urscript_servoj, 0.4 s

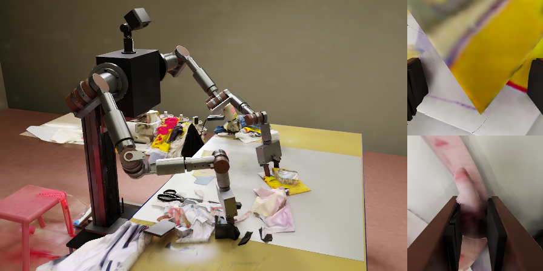R joints -51 56 61 -71 46 85 -7, 578 -364 17, 15 9 -99, 50 -86 0, 16. L joints -139 -96 139 -40 -27 67 -25, 653 131 23, 24 -11 -96, -41 -91 1, 72. Camera 941 -1679 873, -32 88 -34, 94 34 0
servoj([-0.8972, 0.9758, 1.0628, -1.2305, 0.8106, 1.4849, -0.1192]) # right
rq_move(199) # right
servoj([-2.4340, -1.6801, 2.4272, -0.7032, -0.4762, 1.1645, -0.4316]) # left
rq_move(1) # left

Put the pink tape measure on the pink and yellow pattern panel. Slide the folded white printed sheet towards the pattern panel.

servoj([-0.8270, 0.9524, 1.0624, -1.3725, 0.8416, 1.6398, -0.0286]) # right
rq_move(216) # right
servoj([-2.2874, -1.5425, 2.4637, -1.0908, -0.4403, 1.3130, -0.5175]) # left
